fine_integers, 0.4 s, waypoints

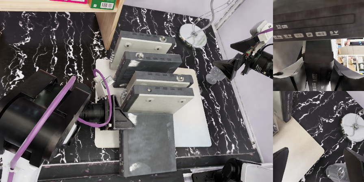R 359 -293 249, 78 48 -40, 60 -74 29, 87. L 197 4 72, 2 -99 -17, -24 -17 96, 33. Camera 5 202 697, 42 -33 -85, -14 -94 29
35878,-29344,24917,-22898,-10665,-16481,8700,19749,430,7185,17302,-1988,1947,3251

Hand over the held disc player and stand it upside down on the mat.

35874,-29346,24913,-22903,-10660,-16468,8718,17722,824,12301,17011,-2142,1778,0
